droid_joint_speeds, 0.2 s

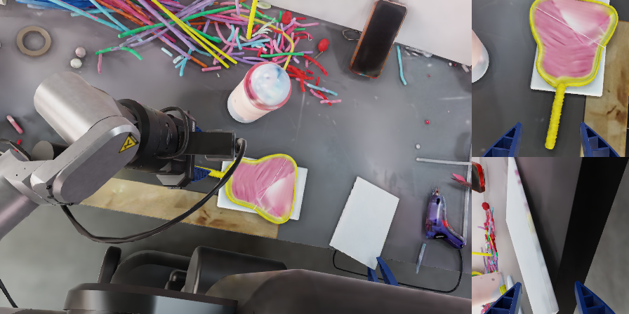R joints 35 -18 -5 -56 30 -65 27, 102 -305 17, 88 27 -39, -37 -12 -92, 40. L joints 7 54 -11 -128 -107 -67 -38, 236 147 162, 11 -60 -79, -98 -18 0, 44. Camera 107 236 844, 20 -20 -96, 18 -95 24

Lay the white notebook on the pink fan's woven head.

[-0.02, 0.01, 0.01, -0.04, 0.01, 0.06, 0.02, 0.61, 0.00, 0.00, 0.00, 0.00, 0.00, 0.00, 0.00, 0.57]
